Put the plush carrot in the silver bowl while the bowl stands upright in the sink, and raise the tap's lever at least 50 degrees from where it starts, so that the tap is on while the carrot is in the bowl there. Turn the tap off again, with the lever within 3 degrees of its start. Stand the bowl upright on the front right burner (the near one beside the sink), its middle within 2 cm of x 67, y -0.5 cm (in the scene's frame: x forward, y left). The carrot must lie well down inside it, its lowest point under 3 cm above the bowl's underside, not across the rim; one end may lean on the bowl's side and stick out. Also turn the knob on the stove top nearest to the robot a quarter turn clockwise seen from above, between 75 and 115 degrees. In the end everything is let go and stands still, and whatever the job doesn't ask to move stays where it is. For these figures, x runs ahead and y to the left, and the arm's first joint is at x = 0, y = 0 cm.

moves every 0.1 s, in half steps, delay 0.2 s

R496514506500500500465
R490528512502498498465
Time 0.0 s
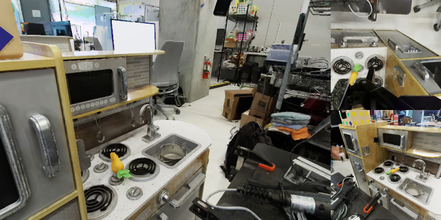C521 R515488326476596485444474421089e633406275

R478562526504496496467
R464590538506494494478
R452628554508490492488
R443652564508488488500
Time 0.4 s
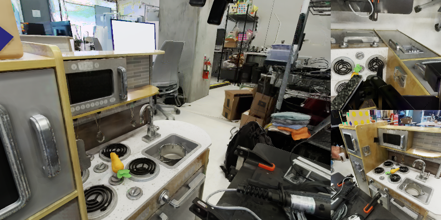C521 R514492328476596485444474421061e630405276

R437668571508486488500
R433674575510486486500
R429672577510486486500
R423668579510486486500
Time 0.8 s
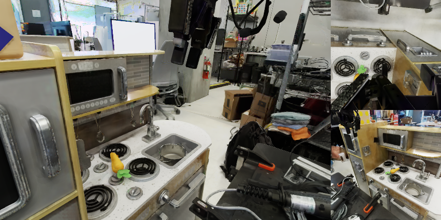C521 R508513335481597488446479418054e614402286

R421666579508486488500
R419668581508486488500
R419670581510486488500
R419672583510486488500
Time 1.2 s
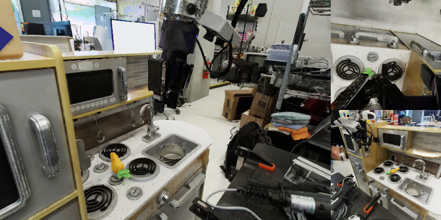C521 R500537345488599491449486415054e590405299

R421674585510486490500
R421674587510486490500
R425672585510486490500
R429668583510488490500
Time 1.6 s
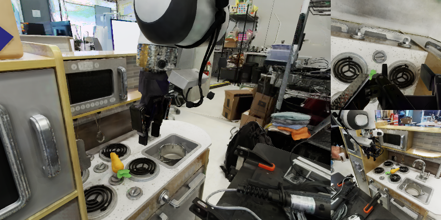C521 R492561354494600495454492412054e568417312

R437650569510490492500
R446634558508490496500
R458598544508492498500
R470568534506494500500
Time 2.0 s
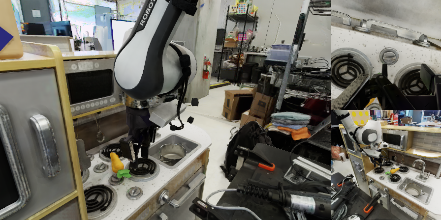C521 R485585362499600497457497410054e552434320

R478536526506496500500
R482512522504496500500
R486500518504496500500
R490496516
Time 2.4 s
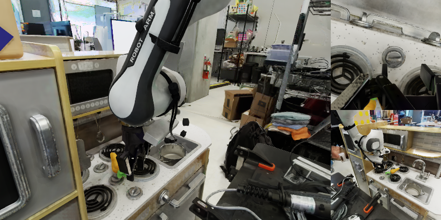C521 R482596365500600498458498409054e546444323

R494498514
R496500514
R496500510
R498502506
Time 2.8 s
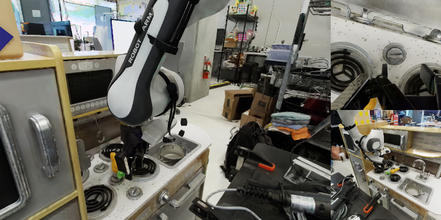C521 R481596366500600499459499409054e546445323

hold
hold
hold
hold
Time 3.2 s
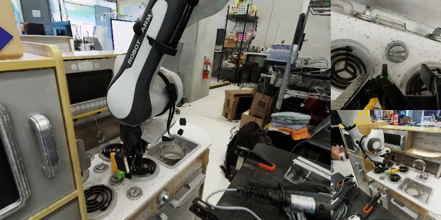C521 R480596367500600500460500408054e545445323

hold
hold
R502508500
R500520500
R500544502500502500500
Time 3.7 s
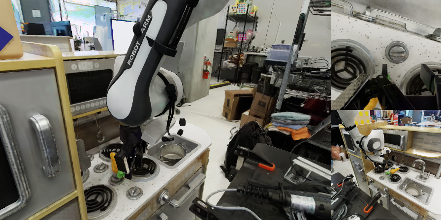C521 R480596367500600500460500408054e545446323

R500566502
R496582504
R492588508502504504500
R488578510502506506500
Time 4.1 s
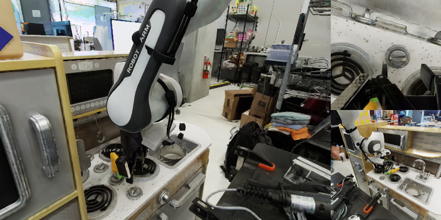C521 R481601366502600499460500408054e544449324

R486566510502506506500
R486544510502506506500
R484528508502506508500
R484514508502506508500
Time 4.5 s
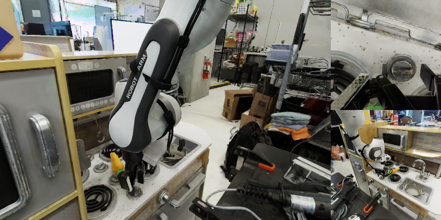C521 R482612366504600499460500408054e541458325

R486506506502506508500
R488502506502506508500
R490502504502506506500
R492502504502506506500
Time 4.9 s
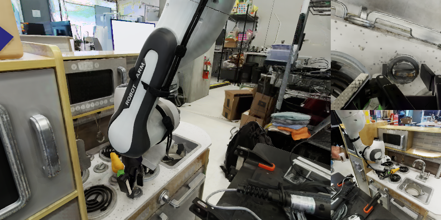C521 R481614367503600499460501408054e540460326

R492502504500506506500
R494504502500506506500
R496504500500506504500
R496502496
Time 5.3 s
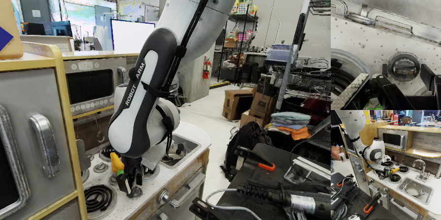C521 R481614368502600500460501409054e540461326

R496500492
R496498492
R498498496
hold
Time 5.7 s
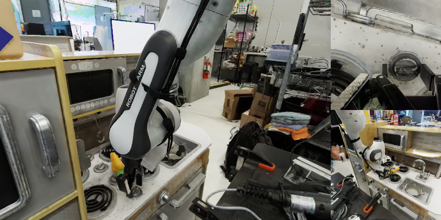C521 R480615368501600500458501409054e540461326

hold
hold
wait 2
R502498498500498500460
R502498498500498500460
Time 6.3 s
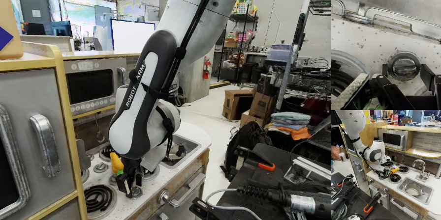C521 R480615368500600500457500410054e540461326

R502498500500498500460
R502498500500498500460
R502498500500498500466
R502498500500498500466
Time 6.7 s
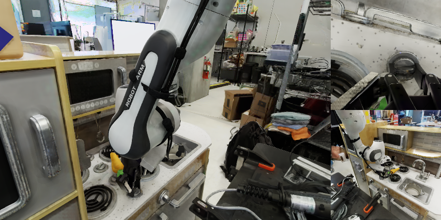C521 R480615367500600500457500410035e540461326

R502498500500498500466
hold
hold
hold
hold
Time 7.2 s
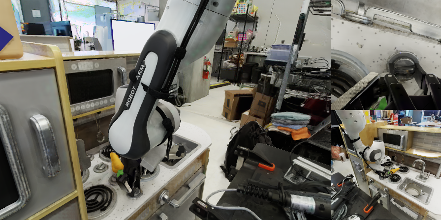C521 R480615367500600500458500409035e540461326

R502498500500520500490
R502498500500538500490
R502498500500572500490
R502498500500598500490
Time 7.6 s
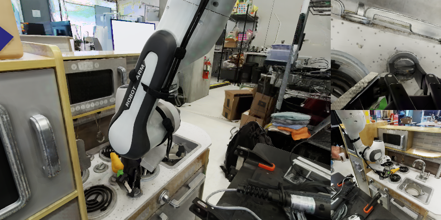C521 R480615367500600500455500411035e540461326

R502498500502618498490
R502498500502628496490
R502498498502632496490
R502498498500634494490
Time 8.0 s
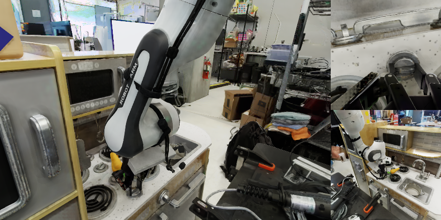C521 R480615367498600499419498441035e538461323

R500498498500632494490
R500498498498630494490
R500498498498610494490
R500498498498592494490
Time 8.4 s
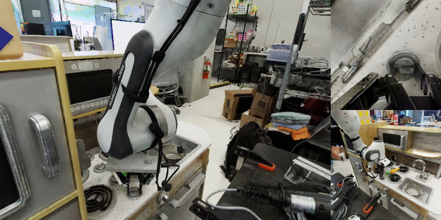C521 R480615368498600500400498504035e535462316

R500498498496560494490
R498498498496534496490
R498498498496518496490
R498498498496510496490
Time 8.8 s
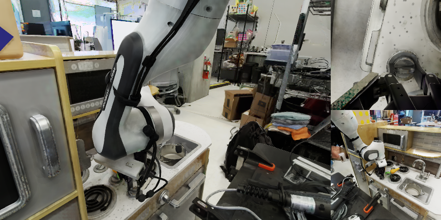C521 R480615368498600501410498544035e533463312

R498498498496508494490
R498498498496506494490
R498498498498504496490
hold
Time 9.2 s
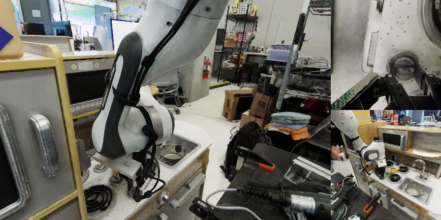C521 R480615368498600501413498549035e533463312

hold
hold
hold
hold
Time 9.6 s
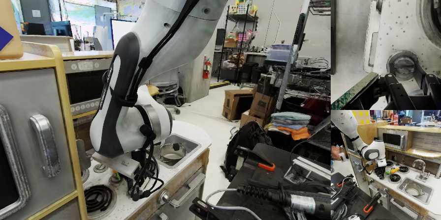C521 R480615368500600500413500550034e533464311

hold
R498500498500500500524
R498500498500500500524
R498500498500500500524
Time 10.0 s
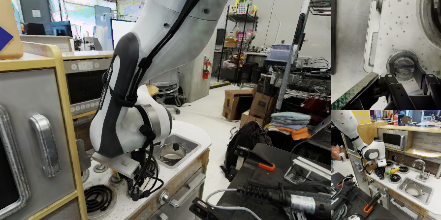C521 R480615368500600500413500550034e533464310

R498500498500500500517
R500502500500500500508
hold
hold
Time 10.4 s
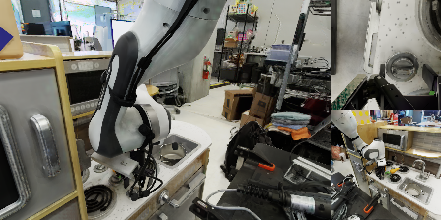C521 R480614367500600500413500550059e533464310

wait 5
R502492500
R502484500
R500464502502498500500
R500444502502496500500
R494428510508482500500
R490420514512470498500
R482430524522452498500
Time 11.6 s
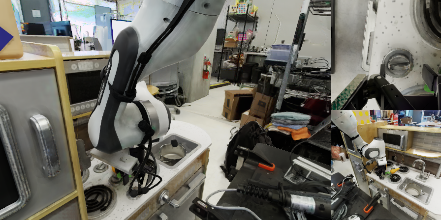C521 R479611369499600501413499550059e533462310

R474444534528436496500
R466462548536424498500
R460474556542416498500
R457480562544412500500
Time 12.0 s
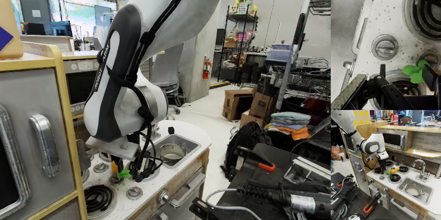C521 R474602374499599510404496529059e534458307

R453486566546410500500
R455490562542418500500
R456494558538426498500
R464496546530442500500
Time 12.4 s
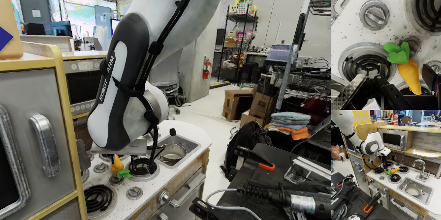C521 R468597382491596528401495487059e533458307

R468496536524454500500
R474498524516470502500
R476500514512480502500
R480502506508486502500
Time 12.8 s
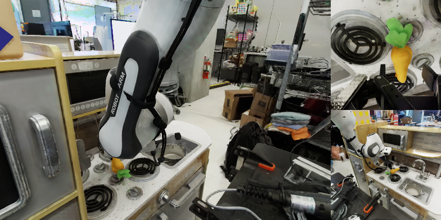C521 R465596388484592537408499462059e533461308

R480502504506488504500
R482502504506490504500
R484502504506490504500
R486506502504492502500
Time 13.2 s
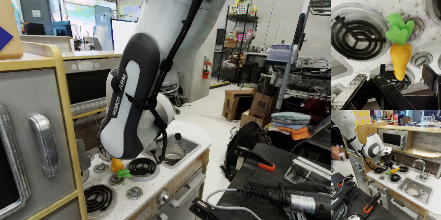C521 R464596389483591538409500458059e533462308

R490506500
R494504500
R496500500
hold
